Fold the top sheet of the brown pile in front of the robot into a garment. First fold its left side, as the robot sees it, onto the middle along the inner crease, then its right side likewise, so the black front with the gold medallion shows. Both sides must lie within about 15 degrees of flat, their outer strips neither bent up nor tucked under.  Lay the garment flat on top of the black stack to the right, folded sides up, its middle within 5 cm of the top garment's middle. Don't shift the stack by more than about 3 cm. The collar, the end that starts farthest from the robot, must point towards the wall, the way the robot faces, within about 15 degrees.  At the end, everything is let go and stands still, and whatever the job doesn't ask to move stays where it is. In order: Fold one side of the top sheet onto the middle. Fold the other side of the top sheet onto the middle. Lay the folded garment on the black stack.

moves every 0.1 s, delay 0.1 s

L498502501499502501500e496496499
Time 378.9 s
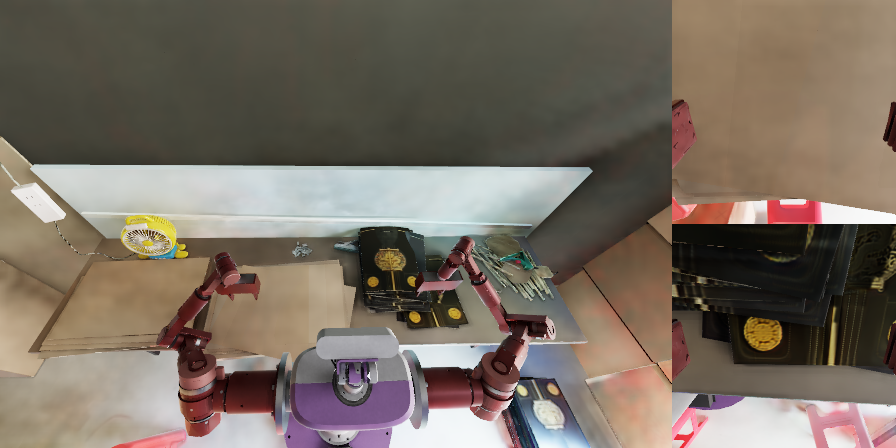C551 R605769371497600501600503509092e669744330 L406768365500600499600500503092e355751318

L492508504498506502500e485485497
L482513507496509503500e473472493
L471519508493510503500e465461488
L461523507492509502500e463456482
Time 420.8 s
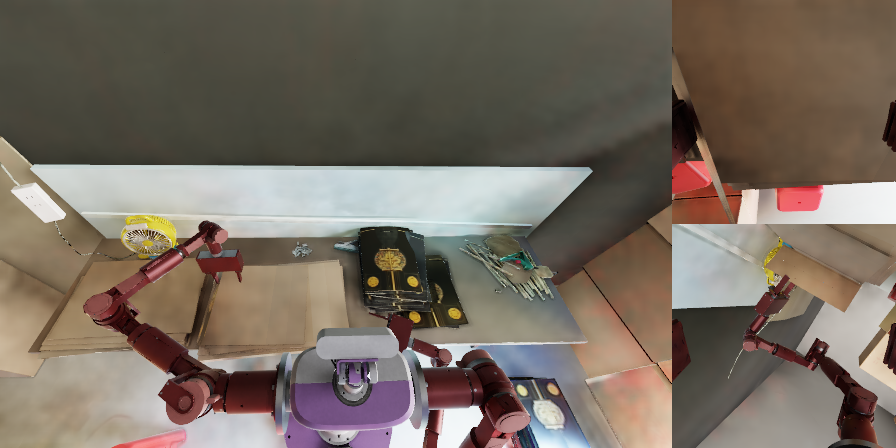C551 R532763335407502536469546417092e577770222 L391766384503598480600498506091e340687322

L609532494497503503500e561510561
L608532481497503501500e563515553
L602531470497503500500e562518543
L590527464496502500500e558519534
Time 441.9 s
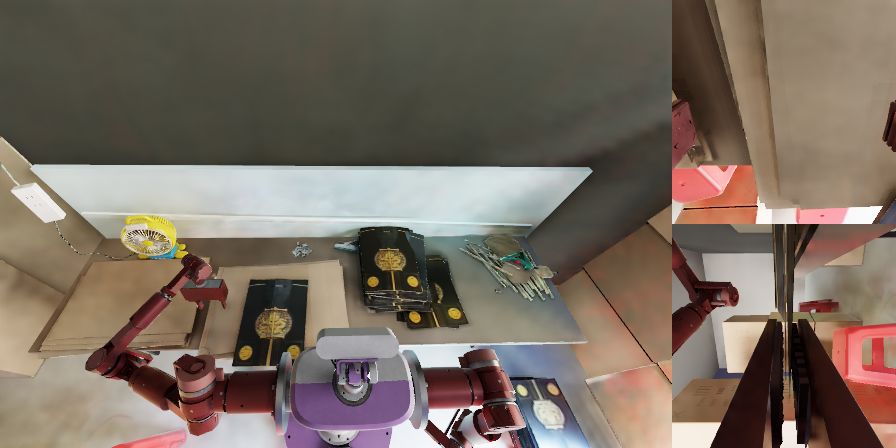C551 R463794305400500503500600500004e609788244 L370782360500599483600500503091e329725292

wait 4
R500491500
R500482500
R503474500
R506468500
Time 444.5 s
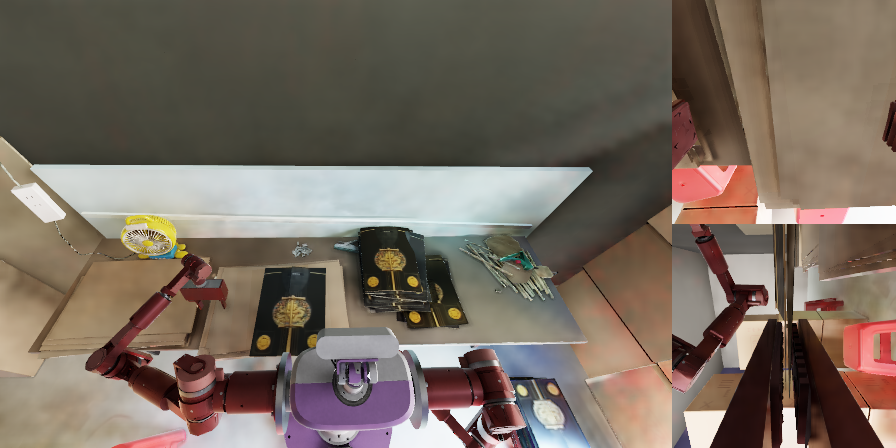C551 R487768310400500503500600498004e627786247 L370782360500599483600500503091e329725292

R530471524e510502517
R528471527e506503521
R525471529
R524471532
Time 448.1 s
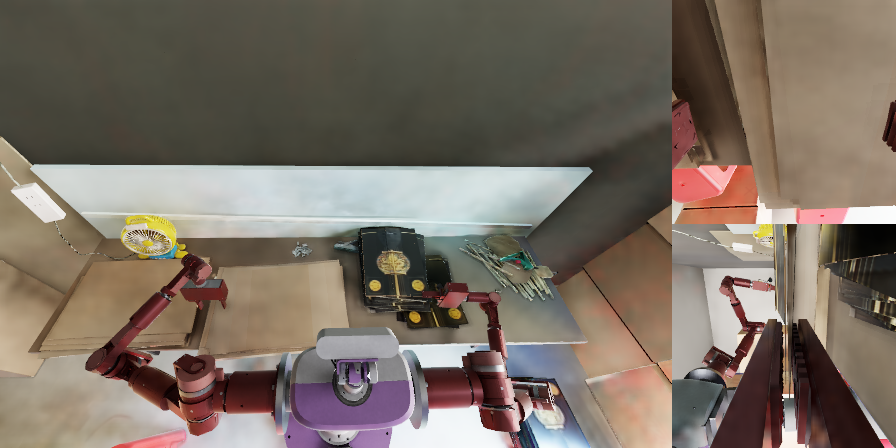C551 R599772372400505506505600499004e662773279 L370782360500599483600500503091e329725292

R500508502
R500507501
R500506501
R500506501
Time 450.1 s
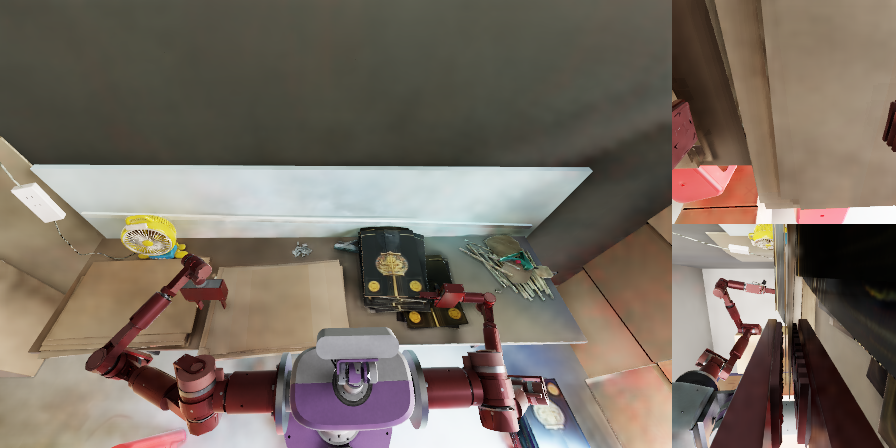C551 R599780375400505506505600500004e659775282 L370782360500599483600500503091e329725292

R500502501
hold
R500500501500501500540
R500500501500501500540
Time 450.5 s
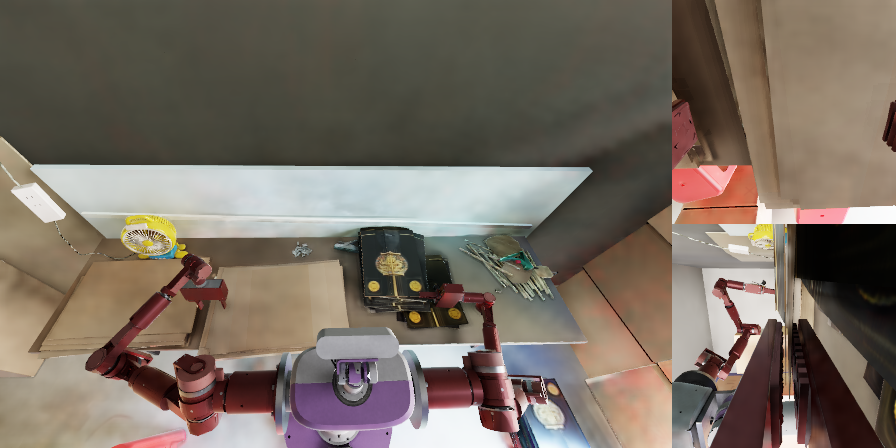C551 R599781375400505506505600500013e659775282 L370782360500599483600500503091e329725292

R500500500499500500524
hold
hold
hold
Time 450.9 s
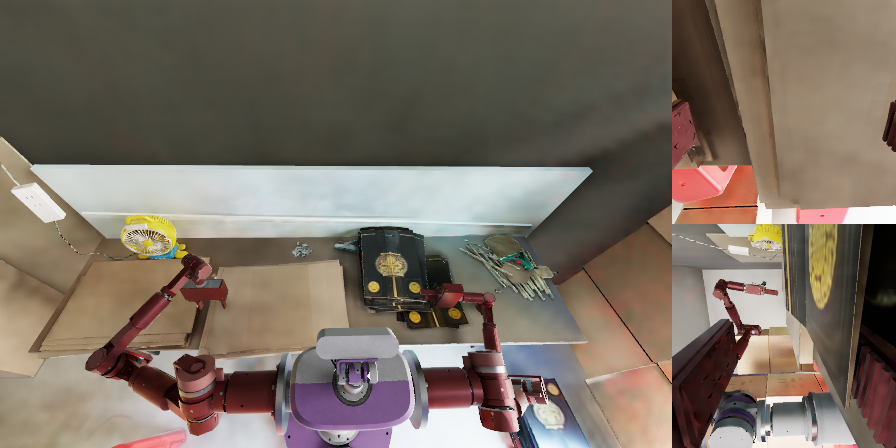C551 R599781375400505507505600499046e659775282 L370782360500599483600500503091e329725292

hold
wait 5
R503500495
R506500490
R505500491
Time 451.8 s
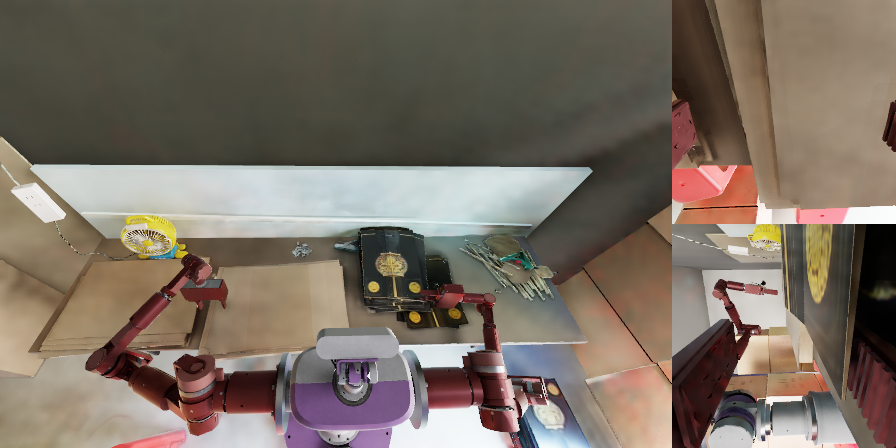C551 R599781374400505507505600499046e659774281 L370782360500599483600500503091e329725292

R505500491
R507500490
R508500488
R505500493
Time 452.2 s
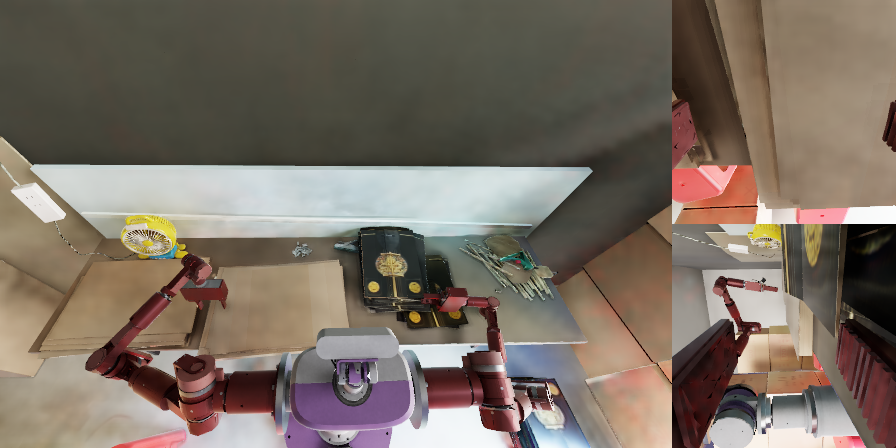C551 R602781370400505507505600499046e661773277 L370782360500599483600500503091e329725292

R508491492
R513481487
R516470485501500500519
R518462486500500500519
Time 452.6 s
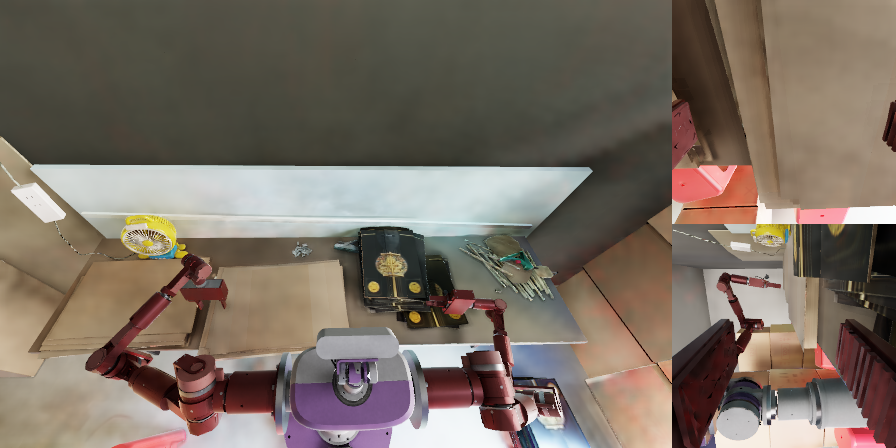C551 R607775366400505507505600499053e665770273 L370782360500599483600500503091e329725292

R519461487500500500532
R519461488501500500527
R511478494500500499507
R502496499
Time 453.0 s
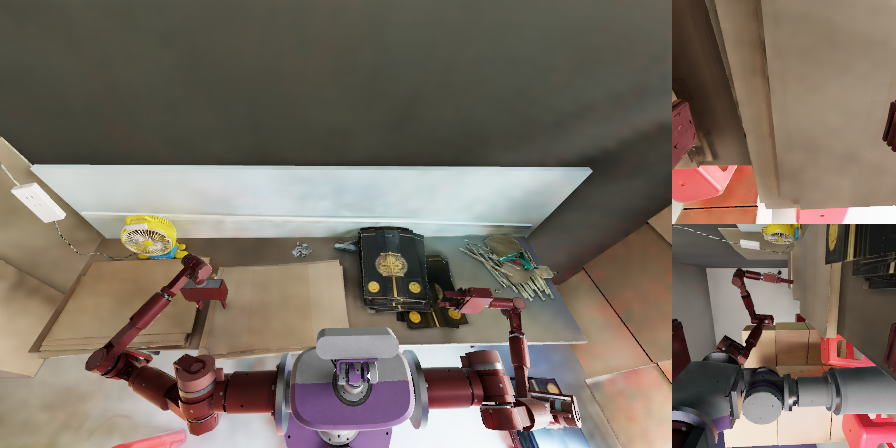C551 R614759361400505507504600500092e671764269 L370782360500599483600500503091e329725292

hold
hold
hold
hold
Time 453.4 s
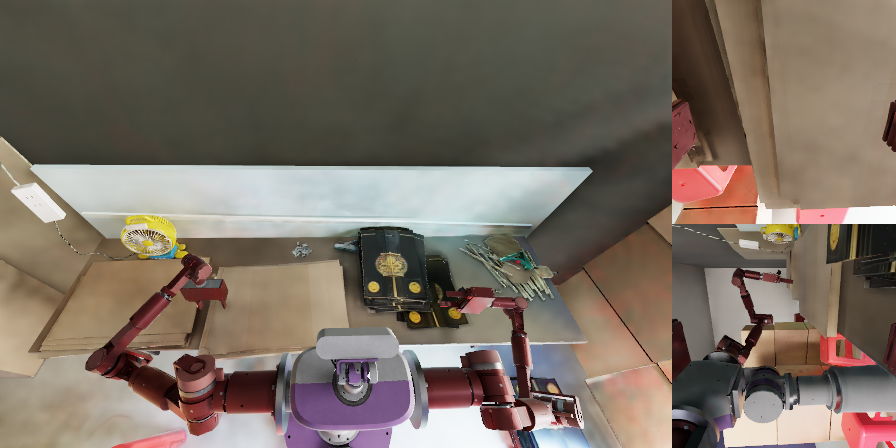C551 R615758361400505507505600500092e672763269 L370782360500599483600500503091e329725292

hold
hold
hold
hold
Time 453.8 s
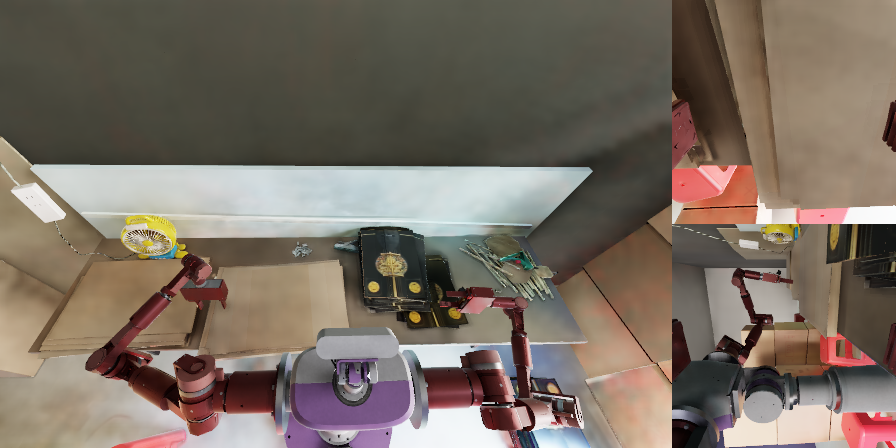C551 R615758361400505507505600500092e672763269 L370782360500599483600500503091e329725292

hold
hold
hold
hold
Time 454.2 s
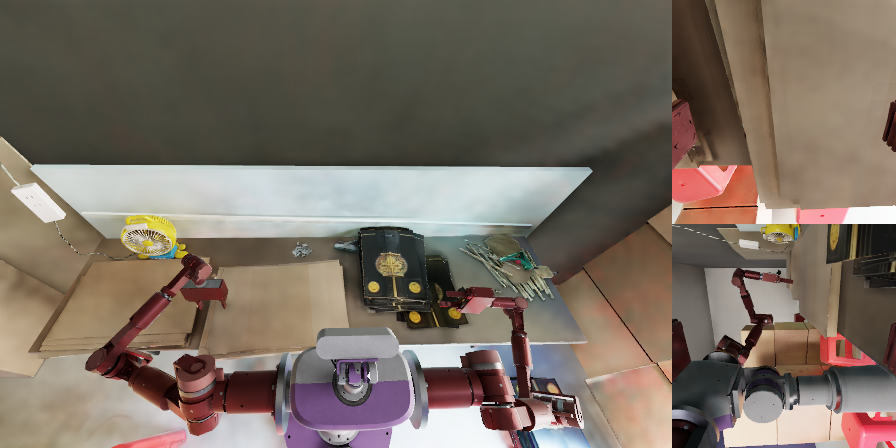C551 R615758361400505507505600500092e672763269 L370782360500599483600500503091e329725292

hold
hold
hold
hold
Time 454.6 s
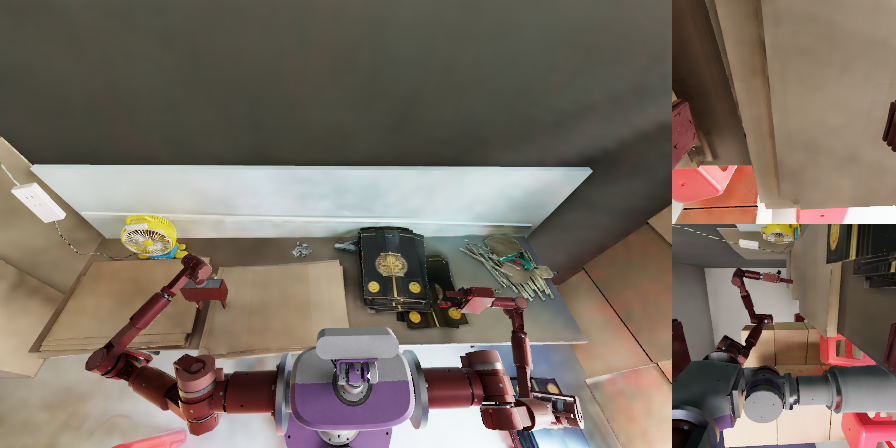C551 R615758361400505507505600500092e672763269 L370782360500599483600500503091e329725292

done
